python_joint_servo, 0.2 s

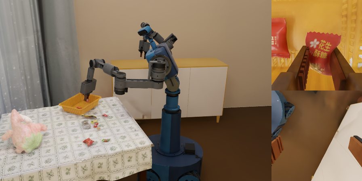R joints 74 -2 -113 107 126 -11, 305 -487 246, 11 1 -99, 60 -80 6, 68. L joints -33 75 -59 -85 81 -25, 651 254 75, 24 -5 -97, -32 -95 -3, 18. Base. Head 35 42. Camera 12 2032 818, 13 -93 -34, -99 -14 0
right.servo_j([1.287, -0.038, -1.971, 1.861, 2.191, -0.188])
right.gripper.move(0.068)
left.servo_j([-0.568, 1.300, -1.028, -1.491, 1.409, -0.433])
left.gripper.move(0.018)
base.move(0.000, 0.000, 0.000)
head.move(0.616, 0.741)

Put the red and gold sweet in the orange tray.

left.servo_j([-0.560, 1.300, -1.027, -1.485, 1.403, -0.434])
left.gripper.move(0.012)
head.move(0.613, 0.742)
